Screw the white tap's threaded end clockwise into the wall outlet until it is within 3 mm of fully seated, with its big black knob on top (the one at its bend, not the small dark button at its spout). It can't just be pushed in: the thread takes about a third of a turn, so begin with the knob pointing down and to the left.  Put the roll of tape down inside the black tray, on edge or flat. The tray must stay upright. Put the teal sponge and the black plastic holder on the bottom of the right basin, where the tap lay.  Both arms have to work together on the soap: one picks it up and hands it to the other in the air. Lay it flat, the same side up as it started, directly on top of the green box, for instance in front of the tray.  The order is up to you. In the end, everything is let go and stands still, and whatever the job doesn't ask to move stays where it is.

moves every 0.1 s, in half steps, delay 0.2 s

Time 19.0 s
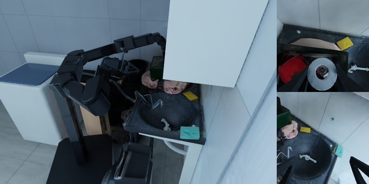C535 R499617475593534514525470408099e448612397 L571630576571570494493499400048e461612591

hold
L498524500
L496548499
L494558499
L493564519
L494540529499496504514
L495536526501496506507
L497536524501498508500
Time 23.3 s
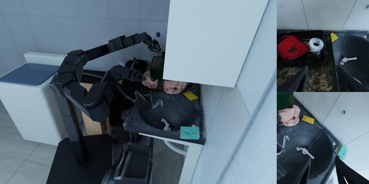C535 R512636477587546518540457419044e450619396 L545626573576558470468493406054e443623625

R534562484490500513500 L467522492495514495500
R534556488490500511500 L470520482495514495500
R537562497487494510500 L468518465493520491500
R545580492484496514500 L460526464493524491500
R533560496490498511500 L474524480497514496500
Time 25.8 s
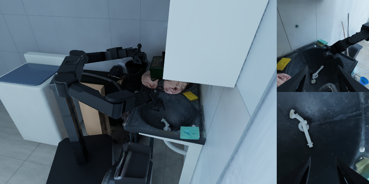C535 R546703476560580508576446464044e471632419 L512636539545512412411499454054e436648633

R515564490487496506500 L492518471498508502500
R519570491485494508500 L500510482
R517582496484494512500 L500510484
R510566497487496508500 L500510484
R513552490487498504500 L498510484
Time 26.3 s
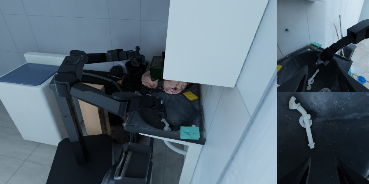C535 R550720477553585503583449476044e476637430 L509638534540509409408501460054e438651631

R513546490489496505500 L498510484
R509548493491496507500 L498508486
R504544497491498507500 L499506492
R505536493492498503500 L500504498
R503530494494498503500
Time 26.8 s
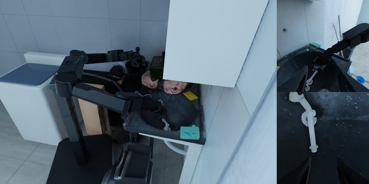C535 R553728477549587499585451481044e479641437 L509638533538509408408500462054e438651630

R499530494494498503500
R500528498496498503500
R498528500495498505500
R500528498494498503500
R498524498e501522508
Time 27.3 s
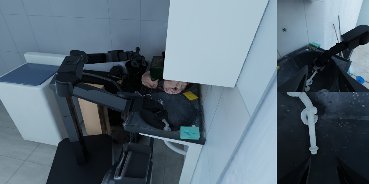C535 R554732476548588497586452484044e480644441 L509639532538509408408500462054e438651630

R496520497e500518502
R494514501
R498506500
hold
hold
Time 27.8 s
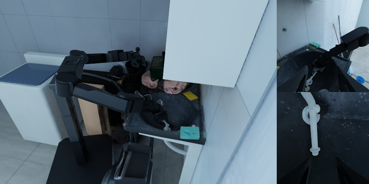C535 R554734476548588496587452486044e480646442 L509639533538509408408500462054e438652630

R500504500
R498506500
R498504502
R497502504
hold
hold
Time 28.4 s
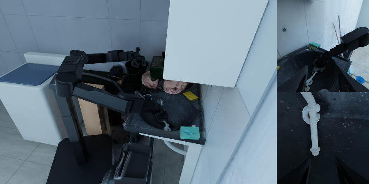C535 R554735476548588495587452486044e480648444 L509639533538509408408499461054e438652630

R502530502496500499500
R504560503492500499500
R502576500490502499500
R503574490490502499500
R515552480492504497500
R520538474492506497500
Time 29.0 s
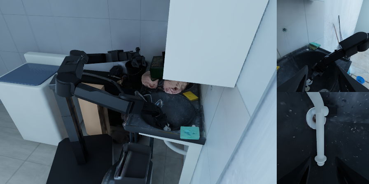C535 R554747479548588493587452489044e481654451 L509639533538509408408499461054e438652630

R521530479494502497500
R517532480
R511520481494502499500
R507506481494504499500
R506496485496502497460e499502492
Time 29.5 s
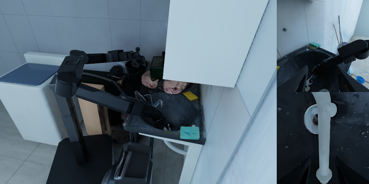C535 R557756477549587491586451488044e480661460 L509639533538509408408499461054e438652630

R506496489498500498460e499502490
R499500496502502500470
R497502494500502502483
R499500492500500500483
R501500494500500500483
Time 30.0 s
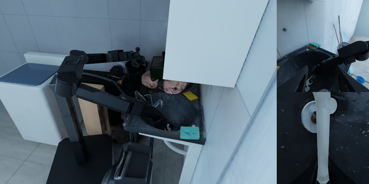C535 R558755476549586489586450489017e480661458 L509639533538509408408499461054e438652630

R497470492
R493440493
R492420499
R506400513507498495490
R514420530507496493490
R512454530507496495490
R508482517
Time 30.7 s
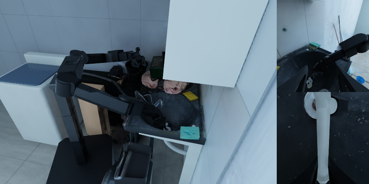C535 R554743474548587488587451489018e480654448 L509639533538509408408499461054e438652630

R508484513
R508484513
R509484511
R509486511
R507486507
R507486505
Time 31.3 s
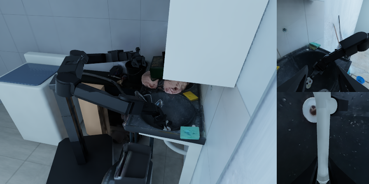C535 R554743475548587488587451489018e480652447 L509639533538509408408499461054e438652630

R505490505
R504496503
hold
hold
R494472503516498498490
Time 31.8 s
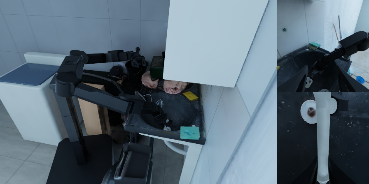C535 R555741475548587489586451489018e480650444 L509639533538509408408499461054e438652630

R487446504533498496490
R484424496539496495490
R485422488537498495490
R478430501537496497490
R476434515539494497490
R478432511539494497490
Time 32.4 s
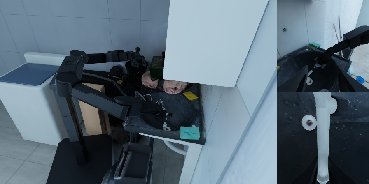C535 R551724477551583521585454474018e475644427 L509639533538509408408499461054e438652630

R482428502537496495490
R482426496537498495490
R478428499537496497490
R477430503537494497490
R477430505537496495490
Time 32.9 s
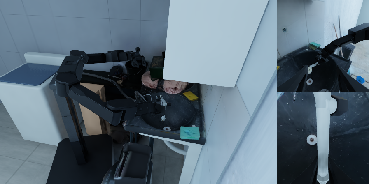C535 R548708479553571547584461462017e468641414 L509639533538509408408499461054e438652630

R473432504537496495490
R469438506537494497490
R463446507536496499490
R460450509536496499490
R456462510534494501490 L510506471498502498500
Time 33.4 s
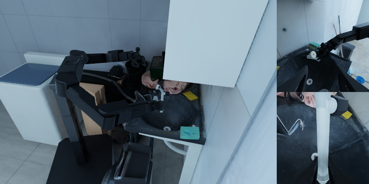C535 R543688482554547570584472453017e460639404 L509639533538509408408499461054e440652629

R461472507530496500490 L518514444496504497500
R469482504522496501490 L514516439496506501500
R471480504522498501490 L516522442498506502500
R469472506526498500490 L525522447496502499500
R469480504522496501490 L523520449
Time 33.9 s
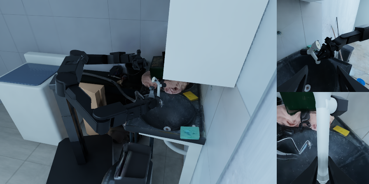C535 R535674485553522582585483450017e455641398 L513641520535505407407501465054e446654621

R471478502522496501490 L518524442498504502500
R471476504526498501490 L521520448498504500500
R471480504522498501490 L521520450498504502500
R480500501512498502490 L512514471
R484500500510498503490 L511514479500500502500
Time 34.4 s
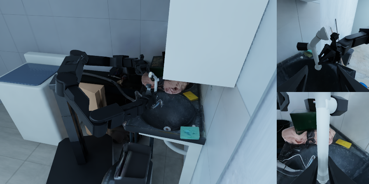C535 R530664488551503586586492450017e452642395 L517644507532502405405500468054e453657612

R484498498512500504490 L513512480498500500500
R484496498510500501490 L510514473
R484502498508498501490 L507514477
R488504496508498503490 L506512485500502502500
R489506494508500503490 L508510487
